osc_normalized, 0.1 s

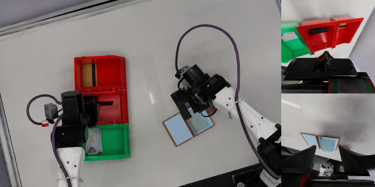R 301 -140 40, -5 16 -99, 23 -96 -17, 86. L 398 189 135, 36 -8 -93, 91 -21 37, 0. Camera 294 66 1162, 10 -3 -99, -27 -96 0

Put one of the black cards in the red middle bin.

[0.000, 0.000, 0.000, 0.000, 0.000, 0.000, -0.99, -0.003, -0.010, -0.037, 0.000, 0.000, 0.000, 1.00]
